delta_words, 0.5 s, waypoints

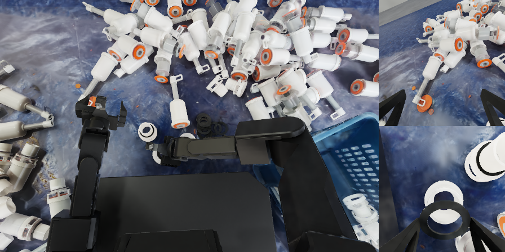R -54 848 118, -40 92 5, 12 -1 99, 64. L -246 669 263, -4 39 92, 96 29 -8, 99. Camera 955, 5 96 26, 100 -5 0

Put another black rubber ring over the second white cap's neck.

R left 13 down 4 away 3 tipaway 0 close 3
